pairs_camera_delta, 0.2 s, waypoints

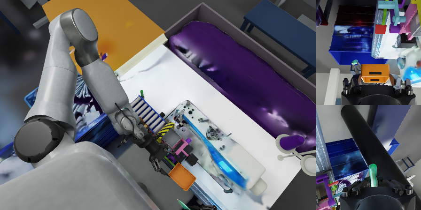R 125 434 865, -83 -6 56, -49 58 -65, 15. L 68 264 844, 64 72 27, 67 -69 26, 68. Camera 1086, 0 -34 -94

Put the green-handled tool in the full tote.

R: position x=+4 y=-28 z=-46 rotation rx=+9.6 ry=+0.6 rz=-12.4 grip=-15 | L: position x=-1 y=+0 z=+0 rotation rx=+0.1 ry=-0.1 rz=+0.2 grip=-41
